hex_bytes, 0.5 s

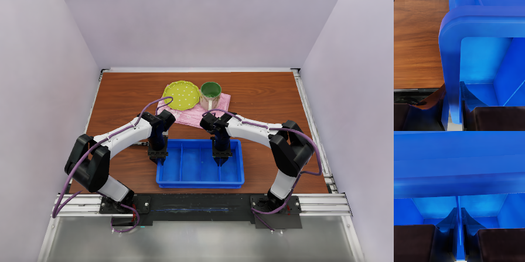R 96 897 369, 0 100 -4, 100 0 -1, 5. L -156 882 366, 1 100 -2, 100 -1 -1, 13. Camera 947, 0 86 51, 100 0 0

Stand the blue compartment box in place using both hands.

81A80B8117F282B806B2D8257D78098278297F29AF
